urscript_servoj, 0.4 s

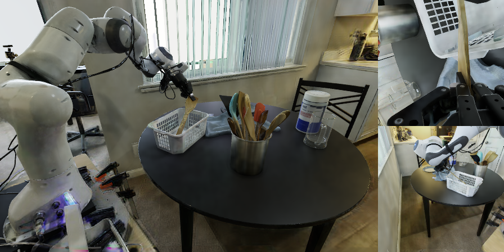R joints 26 50 1 -68 -45 90 49, 676 123 166, 1 -78 -62, 16 62 -77, 4. Camera 15 -583 492, 59 67 -45, 74 -67 -2
servoj([0.4487, 0.8680, 0.0172, -1.1918, -0.7906, 1.5756, 0.8526])
rq_move(243)

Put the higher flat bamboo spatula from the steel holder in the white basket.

servoj([0.4492, 0.8921, 0.0100, -1.1759, -0.7903, 1.5820, 0.8790])
rq_move(255)
